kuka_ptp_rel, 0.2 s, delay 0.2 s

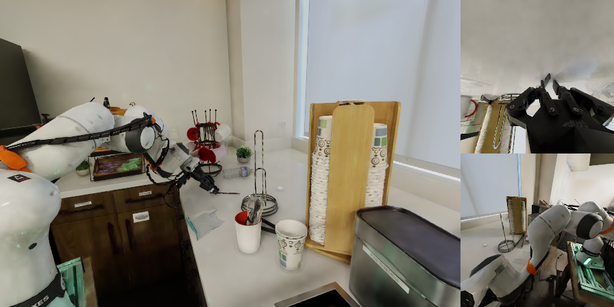R joints 36 64 6 -63 -59 118 117, 690 382 15, 50 -47 -73, 70 72 1, 28. Camera 144 -561 511, 55 80 -26, 82 -58 -5

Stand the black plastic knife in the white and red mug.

PTP_REL {A1 0.00, A2 0.01, A3 0.00, A4 0.05, A5 0.01, A6 -0.04, A7 0.00}
GRIP(19.5)
